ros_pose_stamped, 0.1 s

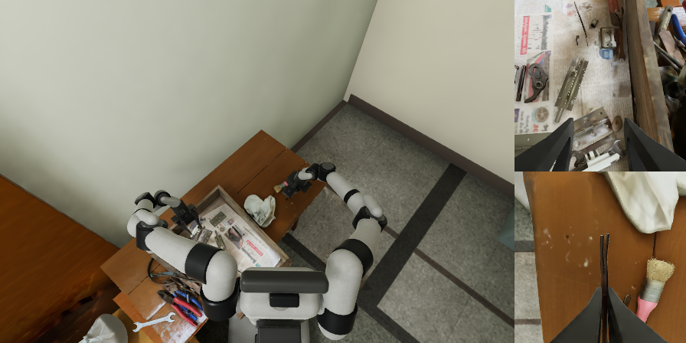R 484 -93 96, -13 26 -96, 64 76 11, 5. L 280 327 147, -51 -48 -71, -68 73 0, 41. Camera -95 44 1244, 51 2 -86, 2 -100 -1
right_pose: {position: {x: 0.4844, y: -0.0927, z: 0.0962}, orientation: {x: -0.334, y: -0.931, z: -0.100, w: 0.107}}
right_gripper: {position: 0.0048}
left_pose: {position: {x: 0.2804, y: 0.3275, z: 0.1466}, orientation: {x: 0.340, y: -0.861, z: 0.138, w: 0.353}}
left_gripper: {position: 0.0409}

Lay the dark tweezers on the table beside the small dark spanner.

right_pose: {position: {x: 0.5262, y: -0.1107, z: 0.0541}, orientation: {x: -0.434, y: -0.888, z: -0.119, w: 0.097}}
right_gripper: {position: 0.0000}
left_pose: {position: {x: 0.2804, y: 0.3273, z: 0.1466}, orientation: {x: 0.340, y: -0.861, z: 0.138, w: 0.353}}
left_gripper: {position: 0.0419}
